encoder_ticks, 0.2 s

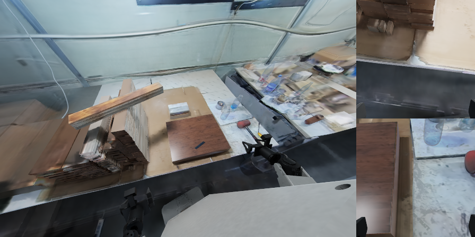R joints 49 0 -43 129 -21 -28 20, 240 -519 218, 83 -22 -51, -26 -97 0, 89. L joints -51 7 -2 -140 4 44 -2, 275 202 181, 70 -6 -71, -9 -100 0, 89. Torso joints -38. Base. Head -25 52. Camera 179 26 824, 57 -26 -78, -42 -91 0
2608,2053,1564,3517,1811,1730,2270,89,1464,2127,2023,451,2095,2546,2023,89,-38,0,0,2048,1765,2635

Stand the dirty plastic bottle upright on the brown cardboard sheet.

2608,2053,1564,3518,1811,1730,2270,89,1464,2127,2023,451,2095,2546,2023,89,-38,8,6,2052,1765,2634
